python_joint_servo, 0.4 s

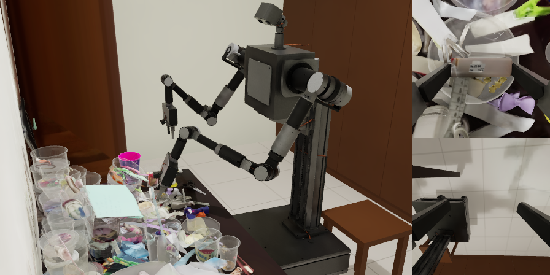R joints 119 -73 -83 -104 15 136 -3, 390 -428 91, -2 0 -100, -2 -100 0, 82. L joints -116 -96 142 -85 -2 87 -40, 593 96 25, 39 -10 -91, -24 -97 0, 70. Camera 956 1674 864, -32 -88 -34, -94 34 0
right.servo_j([2.080, -1.282, -1.448, -1.821, 0.270, 2.370, -0.046])
right.gripper.move(0.082)
left.servo_j([-2.018, -1.670, 2.483, -1.491, -0.032, 1.519, -0.697])
left.gripper.move(0.070)

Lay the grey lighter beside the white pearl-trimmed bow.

right.servo_j([2.076, -1.279, -1.445, -1.822, 0.272, 2.371, -0.048])
left.servo_j([-2.024, -1.671, 2.483, -1.518, -0.035, 1.551, -0.698])
left.gripper.move(0.057)
